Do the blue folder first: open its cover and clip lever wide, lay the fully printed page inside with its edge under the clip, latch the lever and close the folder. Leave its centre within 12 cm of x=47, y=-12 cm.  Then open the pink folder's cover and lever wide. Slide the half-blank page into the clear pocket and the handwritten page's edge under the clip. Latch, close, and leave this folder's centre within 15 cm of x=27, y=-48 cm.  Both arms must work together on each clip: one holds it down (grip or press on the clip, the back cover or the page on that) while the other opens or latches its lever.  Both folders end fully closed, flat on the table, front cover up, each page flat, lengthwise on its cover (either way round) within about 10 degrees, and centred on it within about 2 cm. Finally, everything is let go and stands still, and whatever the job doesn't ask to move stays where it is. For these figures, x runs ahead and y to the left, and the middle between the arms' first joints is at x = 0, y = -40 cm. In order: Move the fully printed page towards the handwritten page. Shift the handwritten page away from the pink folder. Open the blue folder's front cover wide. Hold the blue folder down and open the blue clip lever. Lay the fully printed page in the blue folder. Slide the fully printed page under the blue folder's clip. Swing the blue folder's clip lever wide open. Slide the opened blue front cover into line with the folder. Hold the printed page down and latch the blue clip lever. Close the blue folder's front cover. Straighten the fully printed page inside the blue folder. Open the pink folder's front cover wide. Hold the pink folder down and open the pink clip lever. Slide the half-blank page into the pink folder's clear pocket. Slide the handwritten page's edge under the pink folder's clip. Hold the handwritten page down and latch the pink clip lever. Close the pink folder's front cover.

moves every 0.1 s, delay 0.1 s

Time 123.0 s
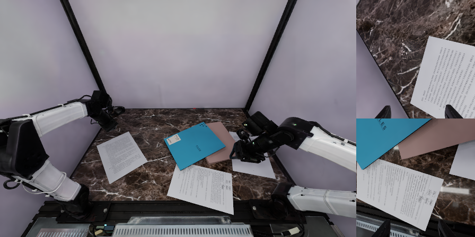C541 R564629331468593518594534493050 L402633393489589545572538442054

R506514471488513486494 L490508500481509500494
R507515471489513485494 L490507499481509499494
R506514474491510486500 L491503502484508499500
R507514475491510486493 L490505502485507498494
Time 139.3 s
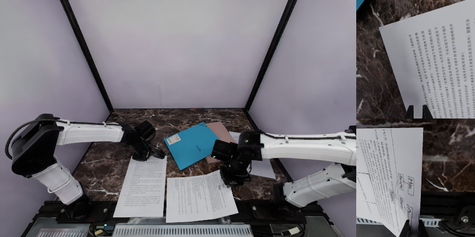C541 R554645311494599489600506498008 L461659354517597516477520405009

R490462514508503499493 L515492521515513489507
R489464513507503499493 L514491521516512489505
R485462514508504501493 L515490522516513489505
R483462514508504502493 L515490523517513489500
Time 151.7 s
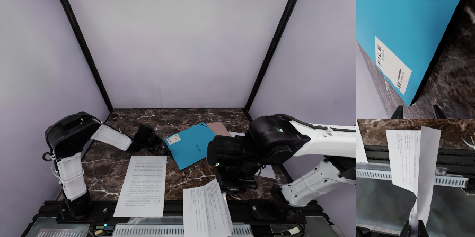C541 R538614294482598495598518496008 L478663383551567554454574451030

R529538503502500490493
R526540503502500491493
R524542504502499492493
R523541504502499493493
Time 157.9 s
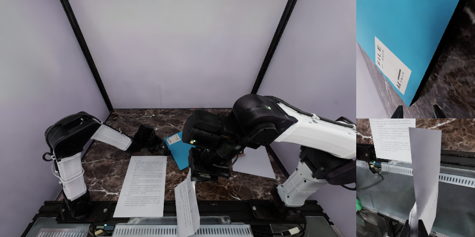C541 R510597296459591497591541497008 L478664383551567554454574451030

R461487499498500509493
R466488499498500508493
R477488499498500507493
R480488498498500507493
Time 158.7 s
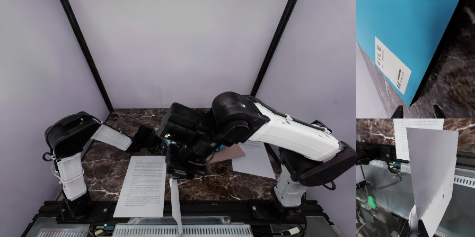C541 R495594297452588497588548497008 L478664383551567554454574451030

R485490498498500506493
R487491498498500505493
R485490498498500505493
R487491498498500505493
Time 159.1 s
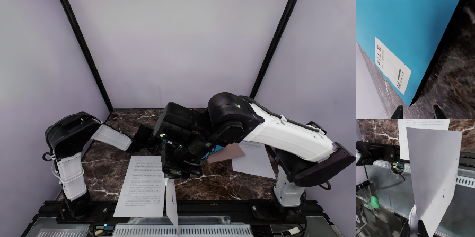C541 R492594297450586497587550497008 L478664383551567554454574451030

R492492497498500504493
R496493497498500503493
R496492497498500503493
R497492497498500503493
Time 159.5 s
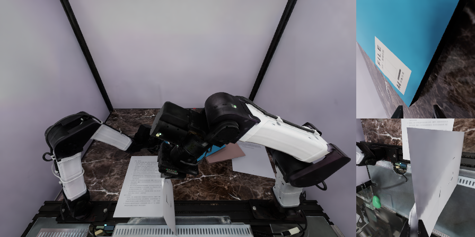C541 R490594297449586498586551497008 L478664383551567554454574451030

R497492497498500503493
R498494497498500503493
R498496498
R498497499
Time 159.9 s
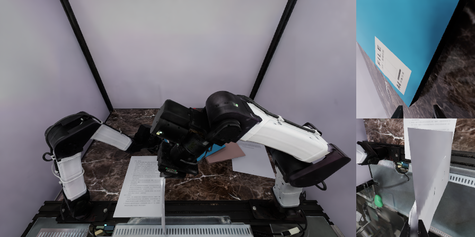C541 R490593297448585497585552497008 L478664383551567554454574451030

R499498499
hold
hold
hold
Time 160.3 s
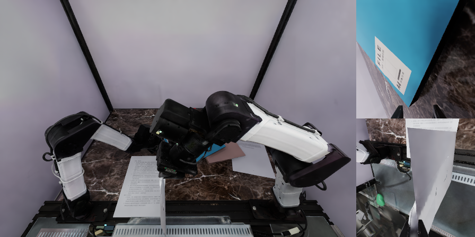C541 R489592296446584496584553496008 L478664383551567554454574451030

R502500501
R502500500
R503499500
R502498500
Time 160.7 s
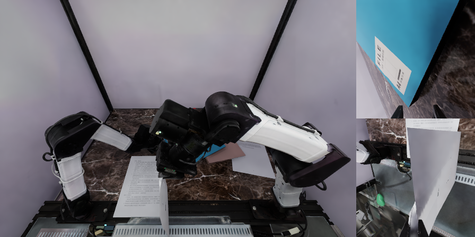C541 R489592296446584496584553496008 L478664383551567554454574451030

R502498500
R502496500
R502497500
R502497500
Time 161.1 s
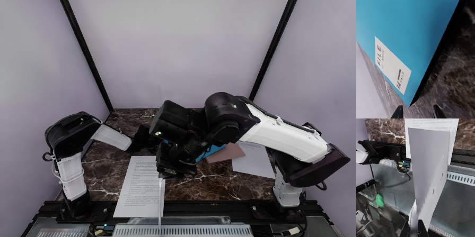C541 R489593296447585496585553496008 L478664383551567554454574451030

R502497500
R501498500
hold
hold
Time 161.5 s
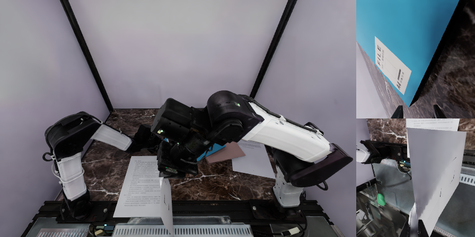C541 R489592296446584496584554496008 L478664383551567554454574451030

hold
hold
hold
hold
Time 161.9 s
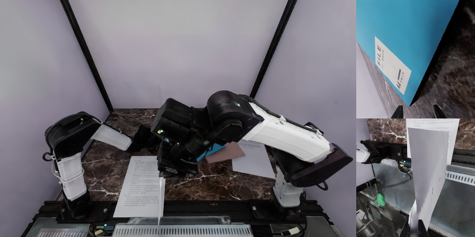C541 R489592296446584496584554496008 L479664383551567554454574451030

hold
hold
hold
hold
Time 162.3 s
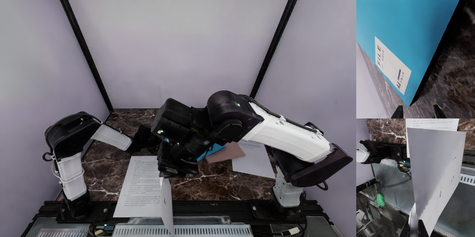C541 R489592296446584496584554496008 L479664383551567554454574451030

hold
hold
R499502500
R499502500
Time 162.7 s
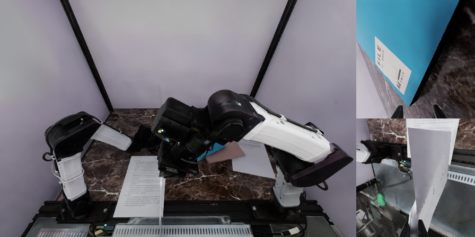C541 R489591296446584496584554496008 L479664383551567554454574451030

R499502500
R499502500
R499502500
R499502500
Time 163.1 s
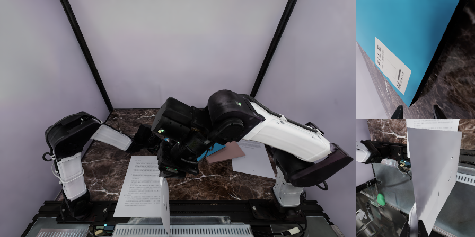C541 R489591296446584496584554496008 L479664383551567554454574451030

R499502500
R499502500
R499502500
R499502500
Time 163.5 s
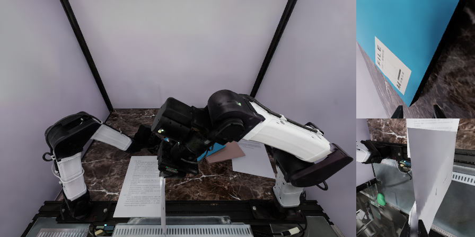C541 R489591296446584496584554496008 L479664383551567554454574451030

hold
hold
hold
hold
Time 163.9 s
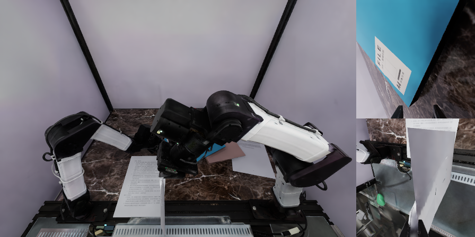C541 R489592296446584496584554496008 L479664383551567554454574451030

hold
hold
hold
hold
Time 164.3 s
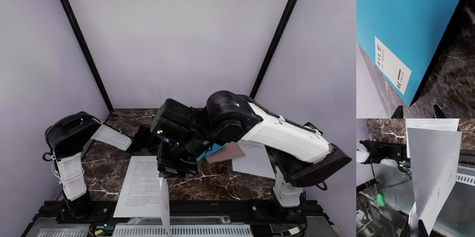C541 R489592296446584496584554496008 L479664383551567554454574451030

hold
hold
hold
hold
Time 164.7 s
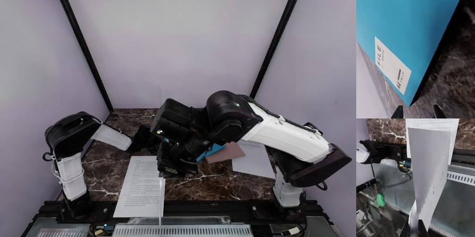C541 R489592296446584496584554496008 L479664383551567554454574451030

hold
hold
hold
hold
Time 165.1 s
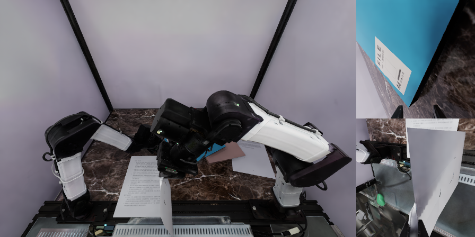C541 R489592296446584496584554496008 L479664383551567554454574451030

hold
hold
hold
hold
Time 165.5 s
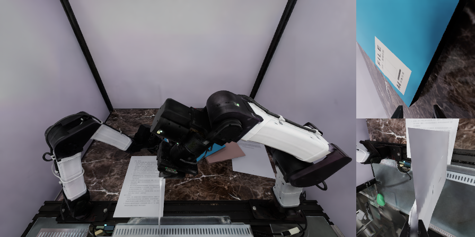C541 R489592296446584496584554496008 L479664383551567554454574451030

hold
hold
hold
hold
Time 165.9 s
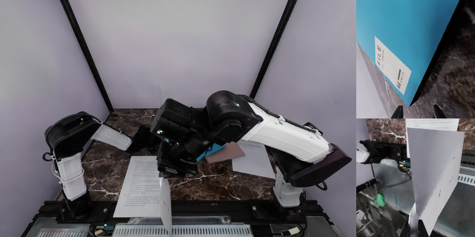C541 R489592296446584496584554496008 L479664383551567554454574451030

hold
hold
hold
hold
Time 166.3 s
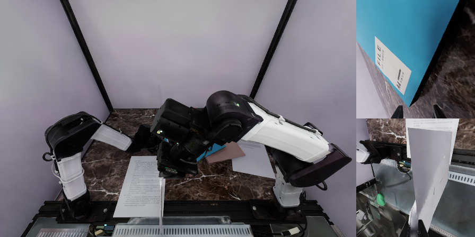C541 R489592296446584496584554496008 L479664383551567554454574451030

hold
hold
hold
hold
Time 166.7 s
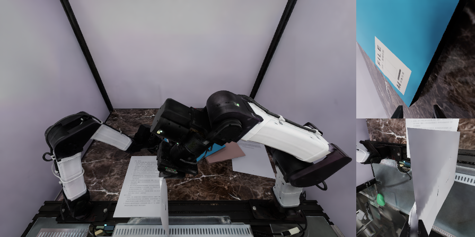C541 R489592296446584496584554496008 L479664383551567554454574451030

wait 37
R502506500500500497493
R503511500500500494493
R505517500500500491493
R505521500500500489493
R511521500500500490493
R518517500500500491493
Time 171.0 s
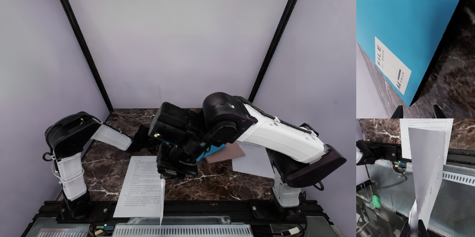C541 R490595296451587496587549496008 L479664383551567554454574451030

R523514500500500493493
R525505500500500496493
R523495500
R515489500
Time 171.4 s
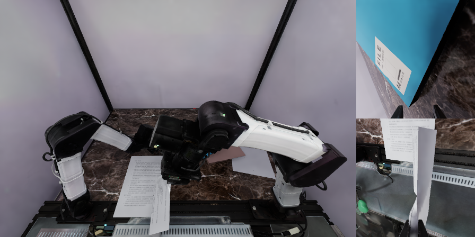C541 R495601296460592496592540496008 L479664383551567554454574451030

R511492501501500502493
R509497501
R510500501
R513500501
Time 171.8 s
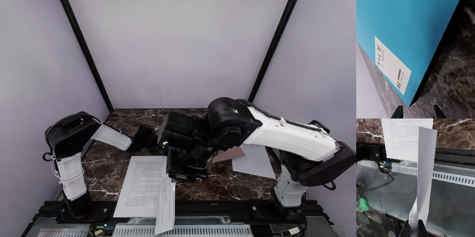C541 R498600296459591496591541496008 L479664383551567554454574451030

R513496501
R510495501
R506495501
R503496502
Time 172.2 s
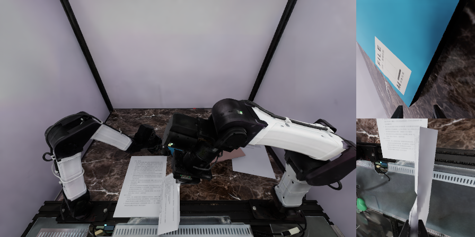C541 R501600296459591496591540496008 L479664383551567554454574451030

R503498502
R503498502
R503498501
R503498501
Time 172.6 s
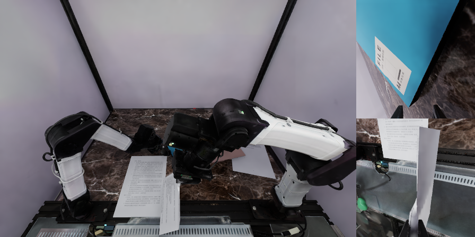C541 R501600296459591496591541496008 L479664383551567554454574451030

R502497501
R501498501
R500499502
hold
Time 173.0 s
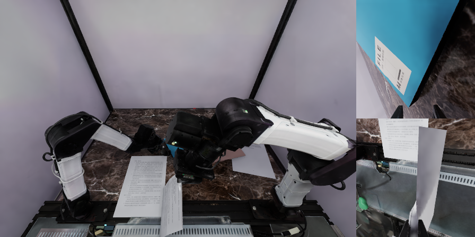C541 R502599296458591496591542496008 L479664383551567554454574451030

hold
hold
hold
hold
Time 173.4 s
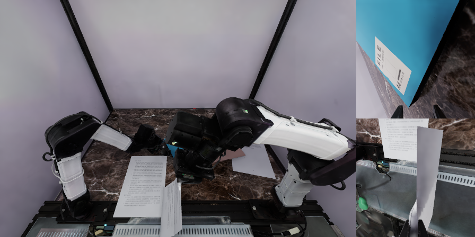C541 R502599296458591496591542496008 L479664383551567554454574451030

hold
hold
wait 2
R511504500500500497493
R523508500500500495493
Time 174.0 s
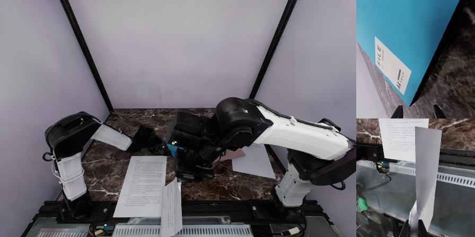C541 R502599296458591496591542496008 L479664383551567554454574451030

R534512500500500493493
R540510500500500493493
R541509500500500493493
R542512499500500492493
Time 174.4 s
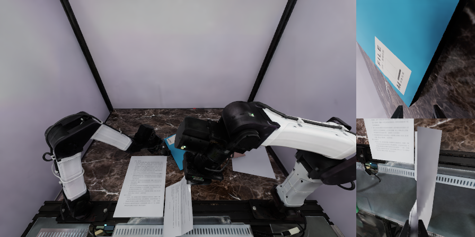C541 R511603296464593496593536496008 L479664383551567554454574451030

R544520499500499489493
R546525499500499487493
R537520500500500489493
R536522499500500488493
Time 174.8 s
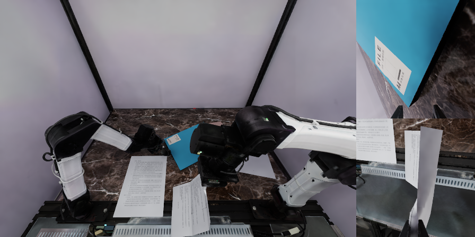C541 R523607296471596496596529497008 L479664383551567554454574451030

R537524499500500488493
R534524499499500488493
R535526499499500487493
R534527500500500486493
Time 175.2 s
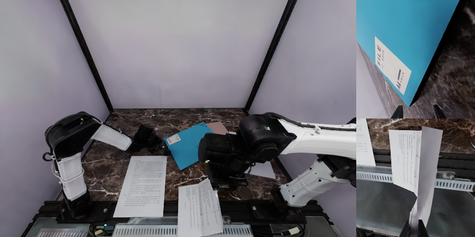C541 R532614296480598496598520497008 L479664383551567554454574451030

R533528499500500486493
R533531499500500486493
R533533499500500488493
R530530499500500490493
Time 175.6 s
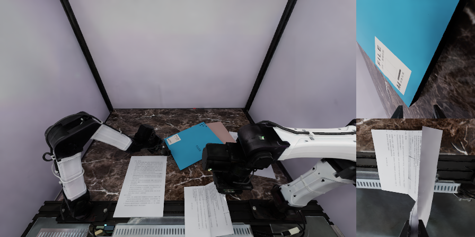C541 R540622296492600496600508497008 L479664383551567554454574451030

R527532499500500493493
R523533499500500497493
R521533499
R520534500
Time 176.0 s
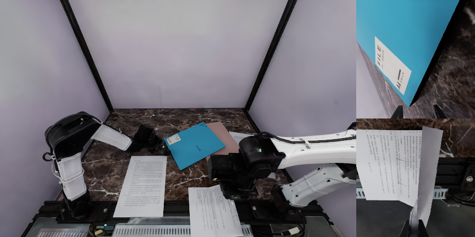C541 R549633296499600496600501497008 L479664383551567554454574451030

R517535500
R515531500
R515534499
R514535499
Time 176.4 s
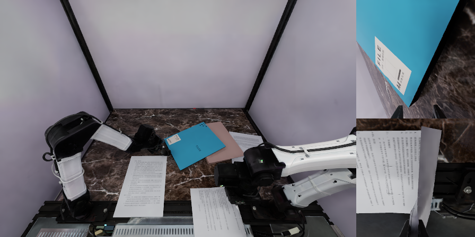C541 R555643296499600496600501497008 L479664383551567554454574451030

R512530499
R513530499
R510527500
R509524500
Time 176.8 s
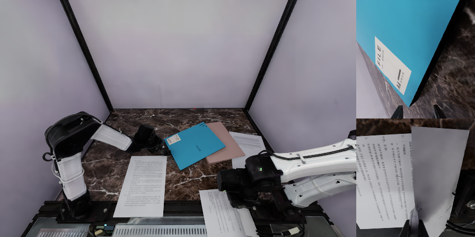C541 R559652296498600496600502497008 L479664383551567554454574451030

R509522500
R506519499
R507518499
R508516499
